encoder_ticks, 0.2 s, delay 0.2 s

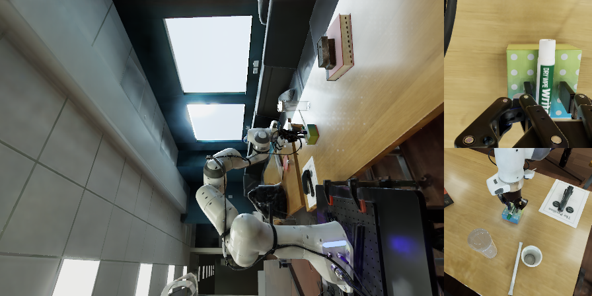R joints 41 53 2 -90 -3 143 18, 503 469 69, 0 0 -100, -43 90 0, 38. Camera 207 -832 514, 16 99 4, 0 4 -100
2515,2651,2070,1022,2014,3673,2250,38

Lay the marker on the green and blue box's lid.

2514,2609,2071,999,2015,3653,2252,88
